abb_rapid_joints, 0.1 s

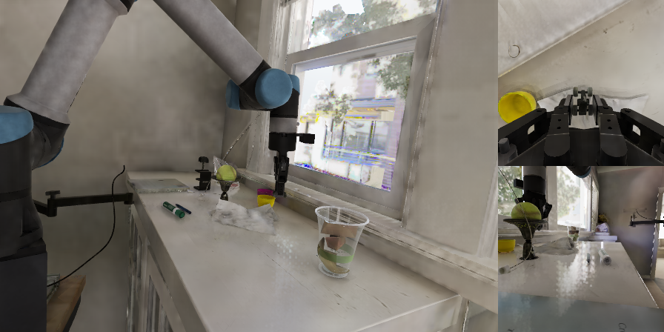R joints -207 -67 103 -130 -90 18, 591 -156 91, 5 -4 -100, -71 -70 -1, 24. Camera -32 -631 248, 71 69 -13, 70 -70 11
MoveAbsJ [-207.2,-67.3,103.4,-129.8,-90.4,18.2], vmax, fine, tool0;
g_MoveTo 24.0;

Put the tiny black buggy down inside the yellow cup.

MoveAbsJ [-200.4,-67.0,100.4,-129.9,-91.1,12.2], vmax, fine, tool0;
g_MoveTo 0.3;
